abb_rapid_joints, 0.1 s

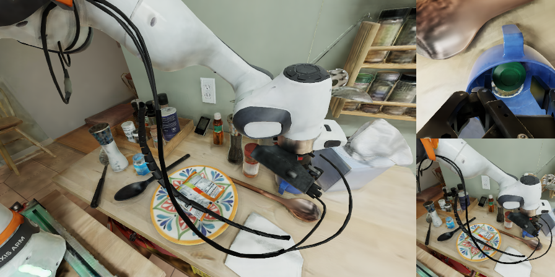R joints -26 44 -24 -95 41 146 -48, 511 -532 38, 24 -11 -96, 45 89 1, 51. Camera 106 -493 449, 68 43 -59, 48 -87 -8
MoveAbsJ [-25.6,43.6,-24.2,-95.0,41.0,145.8,-48.5], vmax, fine, tool0;
g_MoveTo 51.2;

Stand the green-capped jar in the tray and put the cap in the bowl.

MoveAbsJ [-22.8,36.6,-27.6,-99.8,37.9,143.2,-47.1], vmax, fine, tool0;
g_MoveTo 52.3;
